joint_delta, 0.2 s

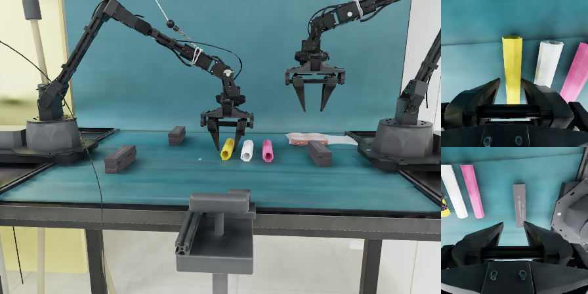R joints -10 -20 41 0 69 82, 38 -240 143, 0 -1 -100, -4 -100 1, 39. L joints 9 34 -5 1 61 -79, 80 -6 20, 0 1 -100, -4 -100 -1, 40. Camera -936 -62 265, 97 7 -23, 7 -100 0

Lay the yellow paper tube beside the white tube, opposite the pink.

R500500500500500500501 L500453483499557501501
